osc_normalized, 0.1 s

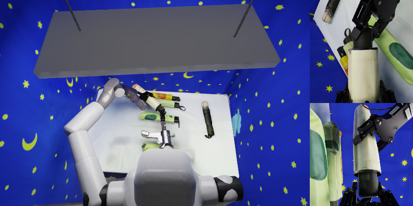R 474 -44 127, 100 4 3, -3 -2 100, 38. L 552 25 131, 5 -67 -74, -54 61 -58, 56. Camera -12 22 1142, 47 -2 -88, -6 -100 -1

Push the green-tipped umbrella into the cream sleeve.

[0.027, 0.020, 0.000, 0.000, 0.000, 0.000, 0.28, -0.002, -0.004, 0.002, 0.000, 0.000, 0.000, -0.17]
